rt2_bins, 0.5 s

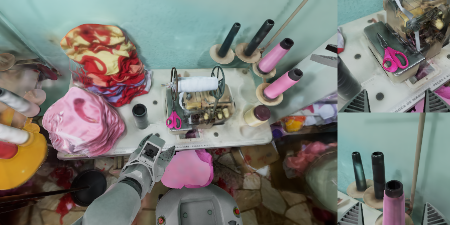R 744 -357 375, 79 42 -45, 47 -88 0, 87. L 495 236 207, 54 -35 -77, -54 -84 0, 81. Camera 382 268 771, 37 -11 -92, -9 -99 8

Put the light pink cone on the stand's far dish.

0 128 128 128 128 128 128 68 128 128 128 128 128 128 79
